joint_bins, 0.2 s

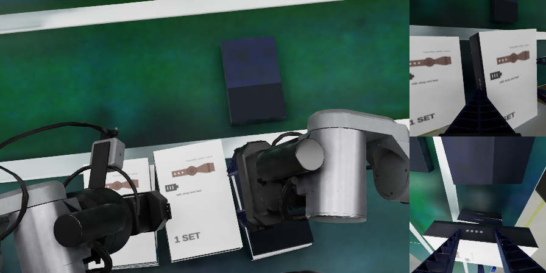R joints -56 -50 37 -131 -74 92 76, 291 -47 192, 11 29 -95, -99 -7 -13, 58. L joints -47 63 -35 -143 69 82 8, 282 75 193, 26 -39 -88, -5 -92 39, 0. Camera 139 16 1079, 27 -3 -96, -11 -99 0

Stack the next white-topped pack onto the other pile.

118 135 138 131 133 125 141 141 141 144 139 128 138 116 142 0
